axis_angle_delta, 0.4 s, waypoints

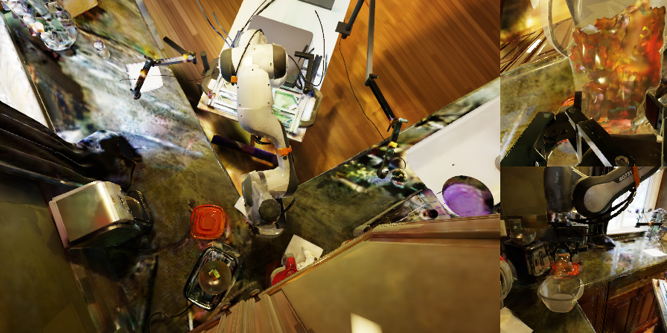R 582 178 160, 7 -17 -98, 88 48 -2, 62. Camera 650 207 1396, -21 -8 -97, -34 94 0

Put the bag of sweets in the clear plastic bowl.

position: -1.0 2.6 0.6; rotation: -0.68 -0.67 0.29 3.8; gripper: 2.1
